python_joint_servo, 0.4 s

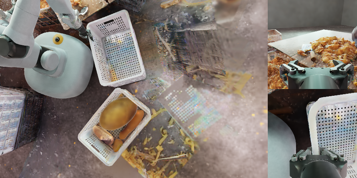R joints -140 -70 40 110 149 -21 24, 244 -298 261, -24 -22 -95, 37 -92 12, 20. L joints 105 -79 -33 -128 -9 14 4, 416 201 438, 95 -15 -28, -15 -99 0, 102. Camera -41 -905 1438, -1 14 -99, 26 -96 -14
right.servo_j([-2.447, -1.229, 0.692, 1.917, 2.595, -0.366, 0.425])
right.gripper.move(0.020)
left.servo_j([1.827, -1.380, -0.568, -2.239, -0.165, 0.240, 0.071])
left.gripper.move(0.102)

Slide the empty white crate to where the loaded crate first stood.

right.servo_j([-2.441, -1.227, 0.695, 1.933, 2.598, -0.367, 0.426])
right.gripper.move(0.000)
